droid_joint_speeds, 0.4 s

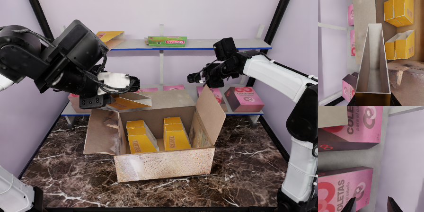R joints 26 110 107 -43 0 -81, 490 -207 239, 65 25 -72, 72 11 68, 38. L joints -64 88 116 -83 -26 37, 215 141 368, 62 -27 -73, -77 -7 -63, 31. Camera -173 0 653, 76 1 -65, 0 -100 -1

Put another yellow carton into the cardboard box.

[-0.13, -0.02, -0.39, 0.47, -0.02, -0.15, 0.79, -0.26, 0.24, 0.14, -0.15, 0.04, -0.38, 0.69]
